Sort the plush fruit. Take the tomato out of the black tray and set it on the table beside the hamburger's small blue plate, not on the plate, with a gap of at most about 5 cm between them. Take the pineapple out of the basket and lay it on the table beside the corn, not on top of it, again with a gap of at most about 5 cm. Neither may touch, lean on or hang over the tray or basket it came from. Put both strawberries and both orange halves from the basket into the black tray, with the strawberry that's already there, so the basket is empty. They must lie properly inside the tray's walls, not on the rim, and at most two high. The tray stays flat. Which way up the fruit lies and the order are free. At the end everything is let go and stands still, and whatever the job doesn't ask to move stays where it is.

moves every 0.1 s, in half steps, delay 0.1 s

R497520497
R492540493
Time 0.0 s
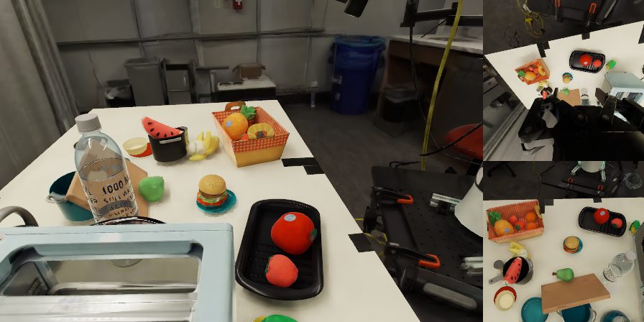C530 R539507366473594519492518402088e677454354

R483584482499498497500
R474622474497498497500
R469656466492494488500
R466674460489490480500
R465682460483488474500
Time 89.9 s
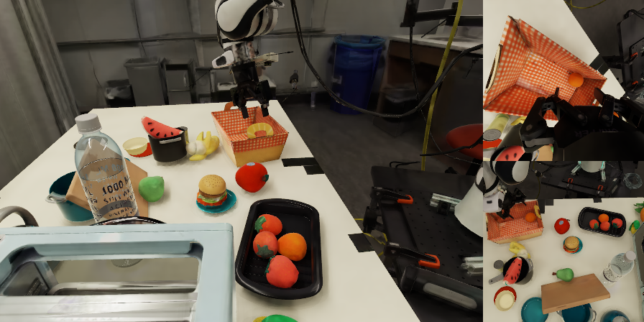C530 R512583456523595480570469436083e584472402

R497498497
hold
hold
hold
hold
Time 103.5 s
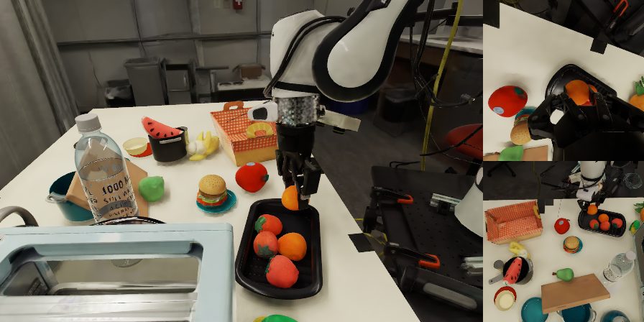C530 R530596365505599485534484407049e606447367

R503572493
R502558496
R499546497
R496528498
R496514500
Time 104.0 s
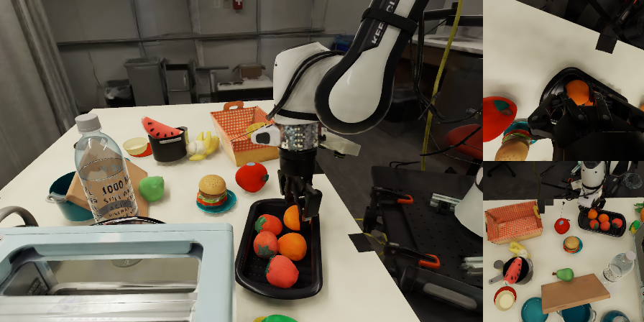C530 R531607364505599484533484407049e598450370

R494506500
R493502501
R493502501
R493502501
hold
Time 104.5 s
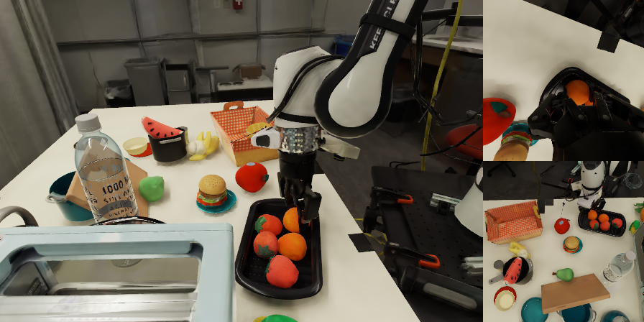C530 R530608364505599485533484407049e597451370

hold
hold
R504502502
R506500502
R506500502
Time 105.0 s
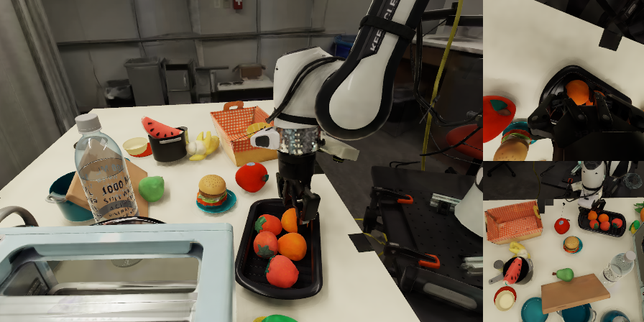C530 R530608364503599485533485407049e596451370

R504498502
R504498502
hold
hold
R502496501500500500517
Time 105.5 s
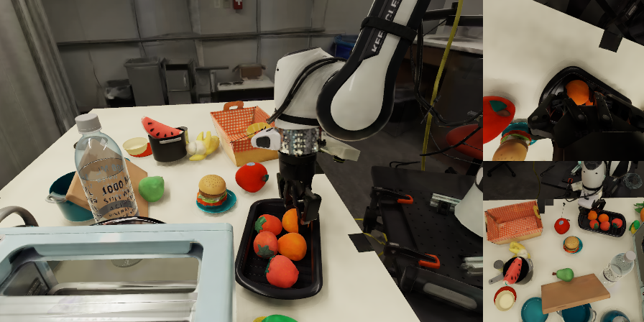C530 R530608364504599485534485407049e596451370

R501496503500500500517
R501494503500500500517
R501494503500500500510
R501474503
R500452504
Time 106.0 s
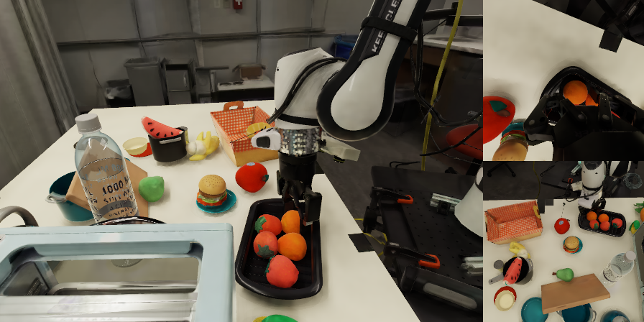C530 R530608364504599485534485407066e596451370

R501410507
R505374509
R507360509
R509360506
R508390501
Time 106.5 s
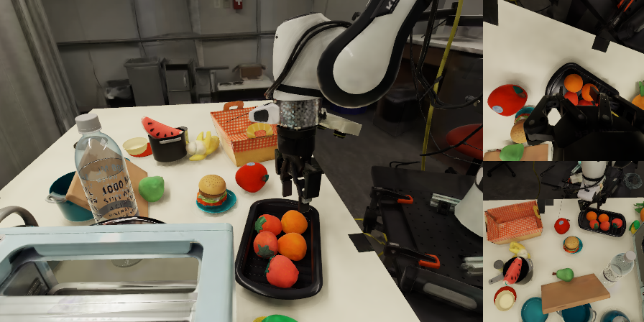C530 R529593366503599487534486407066e608446366

R510420497
R509454495
R507480492495502496500
R507492492495502496500
R506498491495502496500
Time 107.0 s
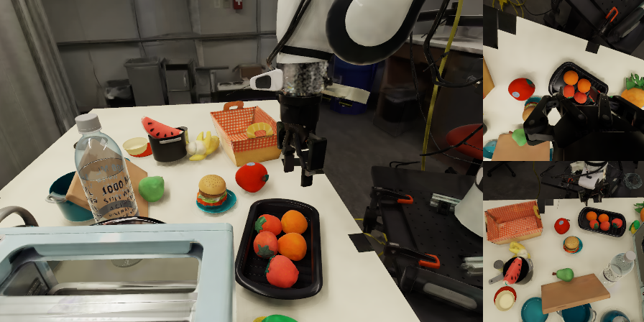C530 R529581367502599488535488407066e620443362

R505498493495500496500
R505496493495500496500
R502496494
R498496495
R495494496
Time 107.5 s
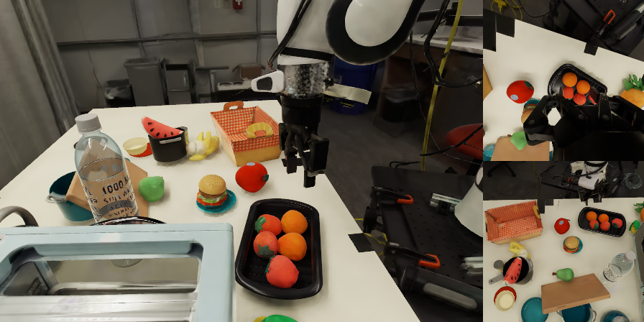C530 R530581366504599487534487407066e620443362

R493494495
R494496498
hold
hold
hold
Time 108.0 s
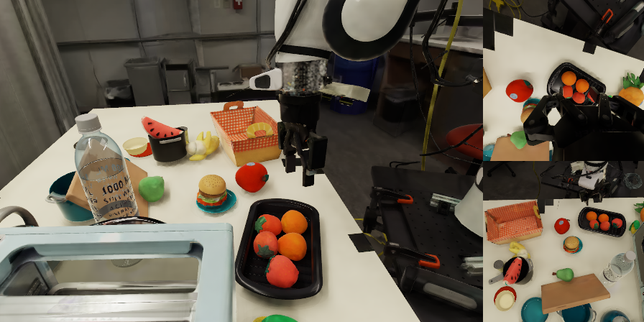C530 R530580366504599486533486407066e620443362

hold
hold
hold
hold
hold
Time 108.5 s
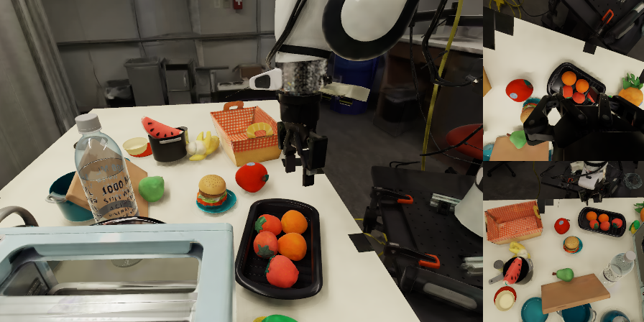C530 R530580366504599486534485407066e620443362

hold
hold
hold
hold
hold
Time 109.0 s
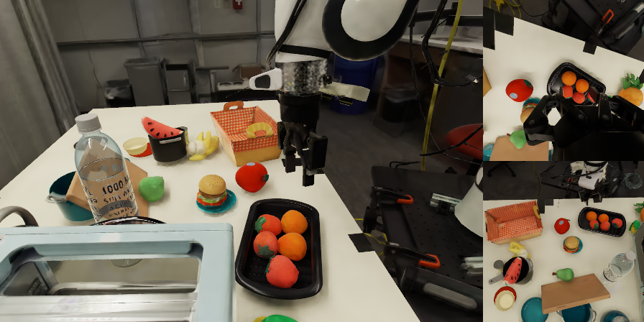C530 R530580366504599486534485407066e620443362

hold
hold
hold
hold
hold
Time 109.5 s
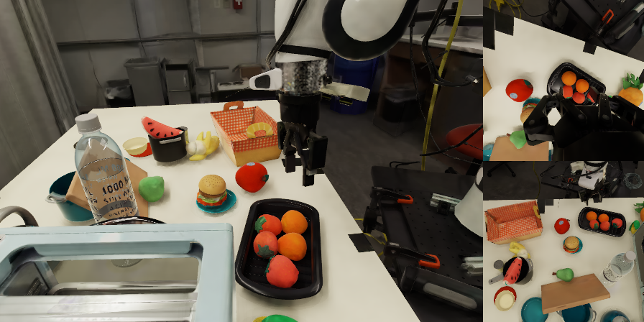C530 R530580366504599486534485407066e620443362

done
